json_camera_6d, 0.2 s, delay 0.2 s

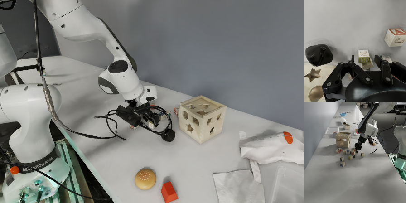R -3 102 741, 34 65 69, -72 -30 63, 63. Camera 460, -4 -89 -46
{"arm": {"position": [-0.003, 0.102, 0.741], "rotation": [-0.612, 0.703, -0.363, -0.716, -0.298, 0.631], "gripper": 0.063}}

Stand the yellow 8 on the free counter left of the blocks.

{"arm": {"position": [0.003, 0.108, 0.746], "rotation": [-0.599, 0.711, -0.367, -0.724, -0.285, 0.629], "gripper": 0.062}}
